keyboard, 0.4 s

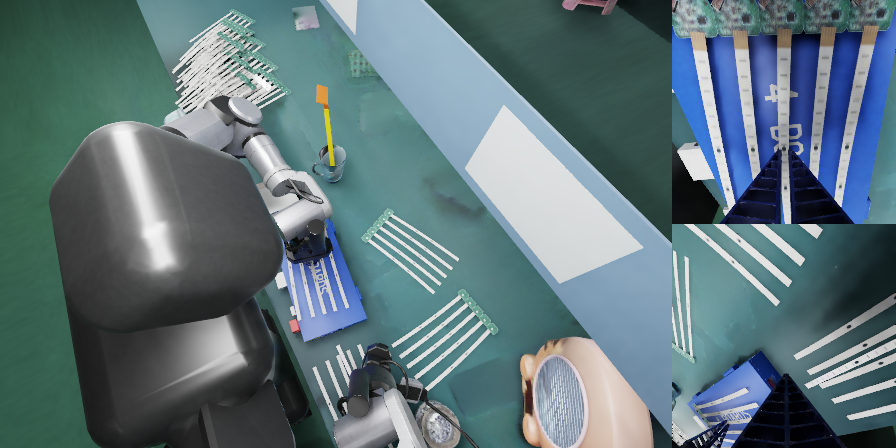R 85 877 50, 14 91 40, -31 42 -85, 0. L -69 914 303, -1 100 0, 97 1 24, 9. Camera 969, 0 91 42, 100 0 0

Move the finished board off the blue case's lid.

L> a21 r35 w33 e7 x9
